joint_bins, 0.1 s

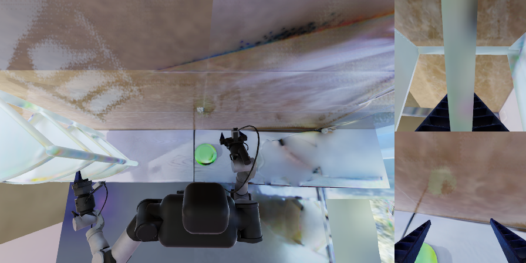R joints -11 -7 -6 -138 -14 86 -93, 443 -211 231, 81 13 -57, 16 -99 0, 103. L joints 52 44 35 -88 -158 43 -47, 209 668 334, 97 22 8, 8 1 -100, 17. Camera 184 0 1319, 24 0 -97, 0 -100 0

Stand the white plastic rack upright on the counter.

128 128 128 128 128 128 128 255 126 128 127 129 128 128 129 0
